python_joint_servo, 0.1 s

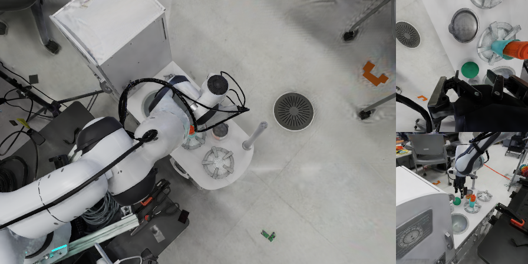R joints -13 79 17 -70 -17 145 -71, 684 34 80, -2 15 -99, -97 25 6, 82. Camera 391 -257 1376, 15 17 -97, 75 -66 0
arm.servo_j([-0.232, 1.383, 0.301, -1.219, -0.291, 2.537, -1.243])
arm.gripper.move(0.082)

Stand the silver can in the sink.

arm.servo_j([-0.239, 1.284, 0.239, -1.368, -0.253, 2.625, -1.044])
